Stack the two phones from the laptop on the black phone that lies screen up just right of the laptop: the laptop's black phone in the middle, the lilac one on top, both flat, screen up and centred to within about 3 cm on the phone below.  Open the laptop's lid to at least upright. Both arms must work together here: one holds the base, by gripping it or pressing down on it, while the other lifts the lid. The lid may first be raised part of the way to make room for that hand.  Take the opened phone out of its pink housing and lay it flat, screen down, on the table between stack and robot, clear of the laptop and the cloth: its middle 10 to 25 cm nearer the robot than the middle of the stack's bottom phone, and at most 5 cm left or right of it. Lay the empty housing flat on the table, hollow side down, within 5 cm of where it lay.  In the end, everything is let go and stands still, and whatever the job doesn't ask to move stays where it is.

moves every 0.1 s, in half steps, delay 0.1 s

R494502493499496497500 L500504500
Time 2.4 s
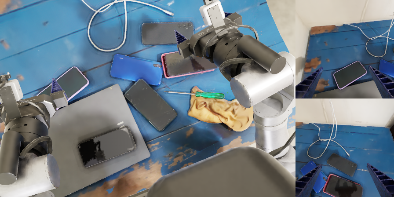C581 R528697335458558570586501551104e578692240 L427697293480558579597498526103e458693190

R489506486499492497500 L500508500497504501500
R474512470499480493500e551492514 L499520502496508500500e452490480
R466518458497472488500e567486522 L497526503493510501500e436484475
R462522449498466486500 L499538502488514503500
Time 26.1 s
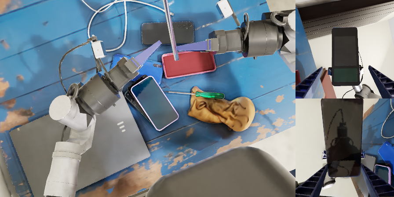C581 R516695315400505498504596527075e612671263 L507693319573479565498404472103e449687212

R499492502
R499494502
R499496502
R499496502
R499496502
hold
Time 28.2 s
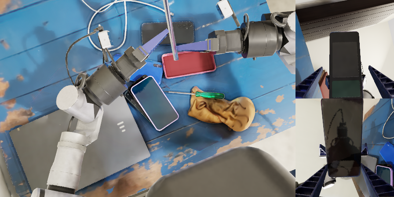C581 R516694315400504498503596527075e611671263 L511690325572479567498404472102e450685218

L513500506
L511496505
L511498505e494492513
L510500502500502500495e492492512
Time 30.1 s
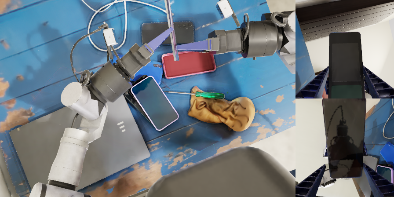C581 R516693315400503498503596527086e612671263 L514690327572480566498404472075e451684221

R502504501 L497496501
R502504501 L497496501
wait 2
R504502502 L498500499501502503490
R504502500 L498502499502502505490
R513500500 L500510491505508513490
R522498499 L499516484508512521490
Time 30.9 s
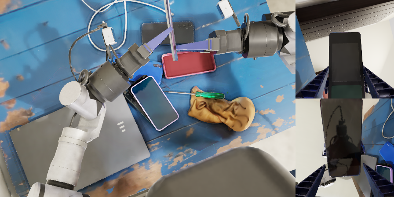C581 R516694315400504498503596527086e612671263 L514690326574481565500404471075e449683221

R531498503503498499500 L493520481511514529490
R536500503505496498500 L495522478512516532490
R531502503509494495517 L496520476512518532490
R528506502510492492517 L496520476514518533490
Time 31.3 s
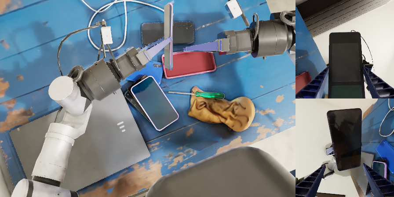C581 R523695314400506496504596529090e614669263 L512695322583492556516408464075e443679223

R523512502515488487509 L496520476514518533490
R522516501517486486500 L496520476513518530490
R520514500519484487500 L496520476513518530490
R521516498518484484500 L493520477512518532490
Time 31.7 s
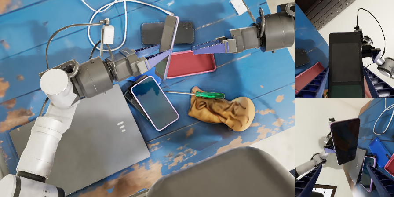C581 R528698314402515488510591540102e614665267 L511700317589508545531417453075e437674226

R519514498518486484500 L494520475514518533490
R519514498517486486500 L496520476514518533490
R519516498517484486500 L496520476512518532490
R518516499517484486500 L493518477513516530490
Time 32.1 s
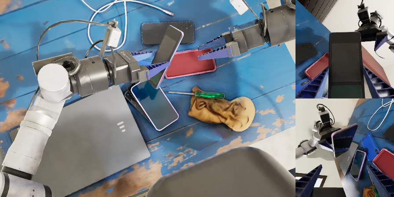C581 R532702314406529481515584553102e614661271 L510705312590525535542431441075e432669227

R517518501517484486500 L494520475513516530490e482484501
R515520500517484486500 L496522470513516530490
R514520502517486486500 L507520457512514523490
R513520501517486486500 L513528442508512521490
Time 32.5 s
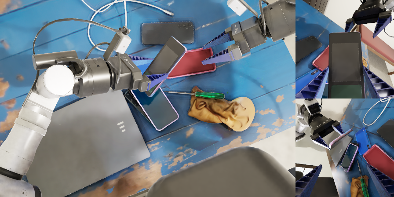C581 R536706314412541475517575565102e614658274 L509710306586542528548447431075e428665227

R504508500510490492500 L513518457504508511490
R504508500510490492500 L515516458503506508490
R511516501514488489500 L515524448504506511490
R506510501510490492500e494504504 L514522449502506510490
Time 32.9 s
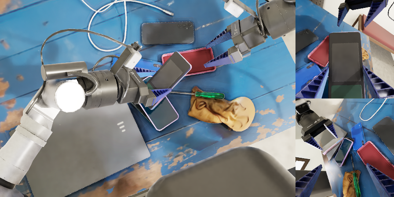C581 R538710314418551473518567572102e614656276 L511714297583549525549454426075e424664224

R506512501510490492500e492504503 L514520451504506511490
R504514502515486491500 L518524442507508514490
R504510502511490494500 L516518455503506508490e495506482
R503514503510492493500 L514518454503506508490e497508483
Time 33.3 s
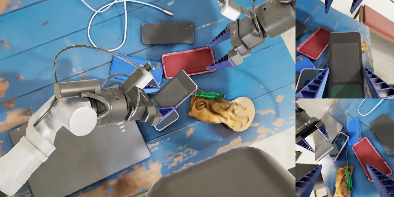C581 R540713314424559472516559579102e612656277 L514719286580555523550460423075e420663220

R506526505514488489500 L515524448505506513490
R504528506514486489500 L522526433507510514490
R501528507513488491500 L520524437507510514490
R499530506513490491500 L518522440504510515490
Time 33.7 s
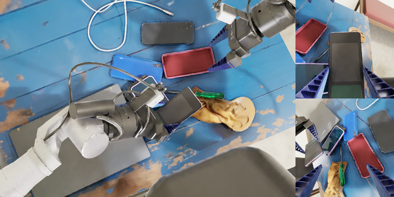C581 R541719316431567472514551585102e611656278 L517723276576562522550468419075e419663217

R499530506513488491500 L518522442504510515490
R496526505513486491500 L519522445507510514490e508522482
R495524506511488490500 L520520446505510513490e513528482
R493524506513488491500e483514503 L518518451505508513490
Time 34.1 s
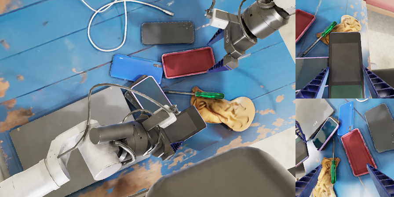C581 R542726317439575473511542590102e609656280 L520729264569569520547477415075e420666215

R490522507513488491500e484514501 L515520456507508514490
R487518505512488492500 L515528463505510513490
R488516508513488491500 L515532472504510515490
R489516504513488491500 L510534478504508515490
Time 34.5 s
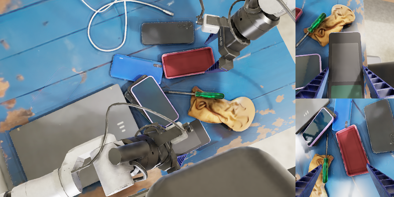C581 R542731319448582476507532594102e606658281 L523734257563576519544486411075e423670213

R489514504513488491500 L509534480505508513490
R489514504511488490500 L507534484506508516490
R489512504513488491500 L507532485506508516490
R491512505513488491500 L506528487505508513490
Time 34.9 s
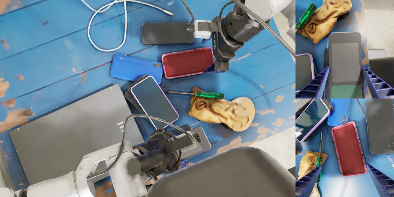C581 R541734320456588480501523597102e604658282 L525740253555581519540495408075e428674215

R492510503511488490500 L502528490503506512490
R491504500506492496500 L502516495501504507490
R491504500508492497500 L501514498
R495506502510492493500 L499516502501500503490
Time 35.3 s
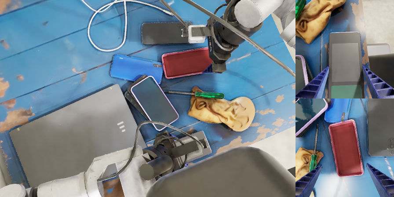C581 R540737321463591484496516599102e603658283 L526744252551584519536499407075e432676216

R494504499507492494500 L500514500
R493502501507492494500 L499514497
R494502499510490493500 L498514499
R492500498509492495500 L498512499
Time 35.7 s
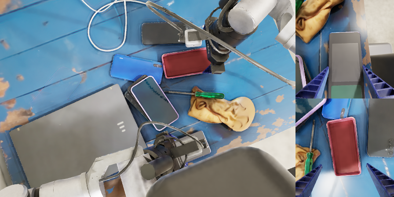C581 R540738321468594487492510599102e603658283 L526747252550585519536500407075e432677216

R494500499510492493500 L500510500
R497502503511488490500 L500510500
R497500501511486490500 L500510500
R496500500513488491500 L500508500
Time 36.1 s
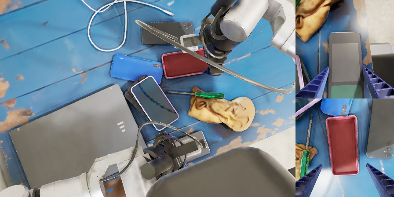C581 R540739322475597493486504599102e602658284 L526748252550585519536500407075e433677215

R495500498507492494500 L500504500
R495498496
R496498498
hold
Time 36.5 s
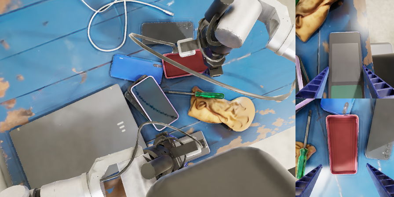C581 R540739322479598496481500598102e601658284 L526749252550585519536500407075e433678215

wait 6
L500502500502500501514
R498502499 L500502500502500501514
R497504501 L498498499499500502511
R497506501
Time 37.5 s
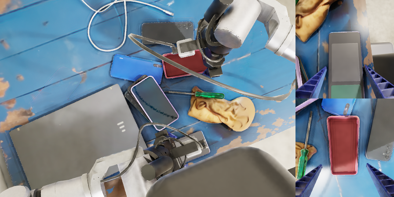C581 R539739321479598496481500598102e601658284 L525749251549585519536500407087e433678215

R497508501 L497480503
R496510500 L494466499
R496514500 L489446504501498498515
R494516499 L490432507501498498515
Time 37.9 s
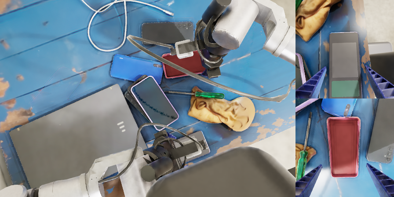C581 R538740321479598495481500598102e600659284 L525745251549585519536500407090e432676216

R497510501 L494454508503498499508
R497510501 L488468525
R496514500 L475468541500496500500
R494516499 L466468559
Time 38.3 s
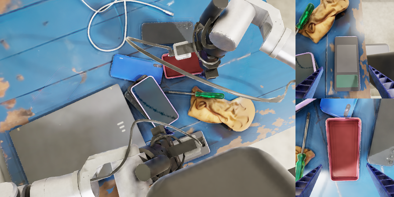C581 R537743321479598496481500598102e599660284 L523736254550584519538499407102e429673218

R496516500 L465476563504496502500
R496516500 L461482566504494502500e489480510
R496514500 L463482562e490484508
R497514501 L464484559500494500500
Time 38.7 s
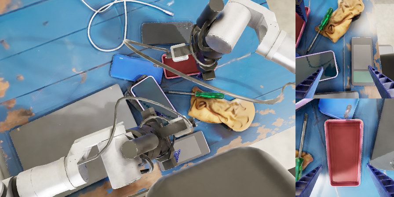C581 R536746320479598495481500598102e597661283 L516731265550584521540500408102e425668221

R499514502 L466484559502494501500
R499512502502502501495 L468484556502494501500
R499512502502502501495 L470484552
R500510500 L469486548502496501500
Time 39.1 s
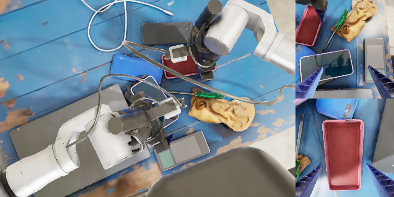C581 R535748320478598496481500598099e597662283 L511727276550584523543500410102e424664224

R500508500 L469486548502494501500
R502506501 L473488545
R502506501 L475488541502496501500
R504504502500500500460 L476488538502494501500
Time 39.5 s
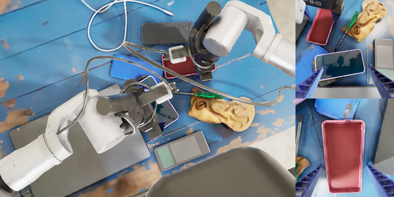C581 R534749320478598496482500598098e596663283 L506725284549583525545500411102e423661226

R502502501500500500460 L477488536
R502502501500500500460 L480488535500496500500
R502502501500502500460 L481490533500494500500e503502503
R502502501500502500460 L483492527e504504502
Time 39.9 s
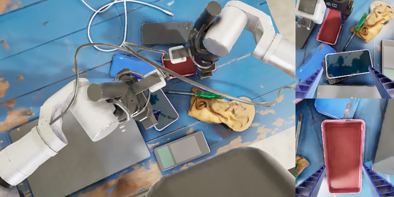C581 R535749320478598496481500598081e596663283 L502723291549583527548500412102e423659228

R502502501500500500460 L486494522501496498500
L486494520
L486494520500496500500
R503490499 L487494518500494500500
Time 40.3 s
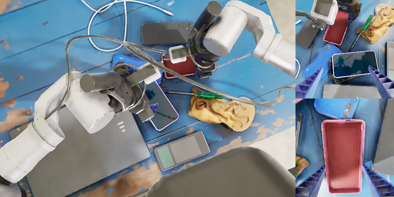C581 R535749320478597496481500598081e596663283 L499721296549583528550500413102e424659228

R503480499 L491494516
R500474500 L494496508500496500500
R497476503 L497496507
R497478503 L498496504
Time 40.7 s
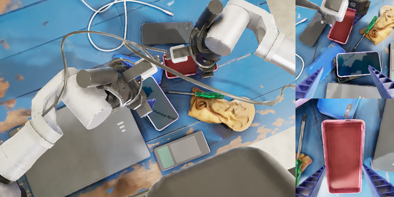C581 R535747320478598496482500598081e597662283 L498721298548582530553500415102e424659229

R497482503 L498496504
R497482503 L498498504
R497482501 L498498504
R498484504 L498498504502498501500
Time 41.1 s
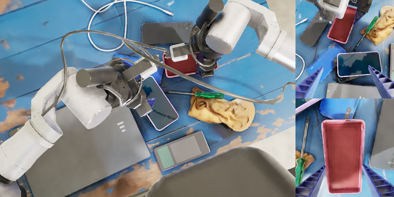C581 R535744320478598496482500598081e598661284 L498721298548582530553500415102e424659229

R498490504 L498496504
R499492502 L499498502501498498500
R497494501
R497496501
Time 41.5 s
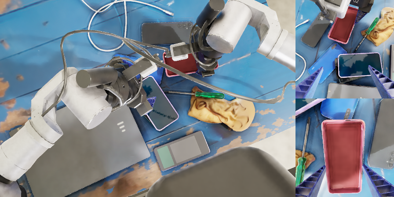C581 R535743320478598496482500598081e598660284 L498720299548582531554500416102e424659229

R499496502
R499496502
R499496502
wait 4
R500494500497504503490 L502496501499498497500
R500488500493506506490 L501494503499496493500
R504478502486512511490 L502490505495492482500
